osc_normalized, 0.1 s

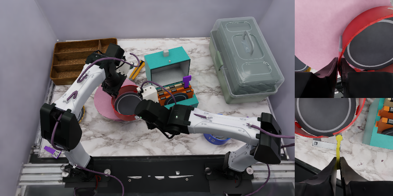R 186 36 171, 61 35 -71, 47 -88 -2, 5. L 305 181 162, 22 -12 -97, -48 -87 0, 4. Camera -156 38 956, 48 0 -88, -1 -100 -1

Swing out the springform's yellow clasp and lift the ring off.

[-0.002, 0.000, -0.002, 0.002, 0.000, -0.003, 1.00, -0.002, -0.003, 0.000, 0.000, 0.000, 0.000, 1.00]
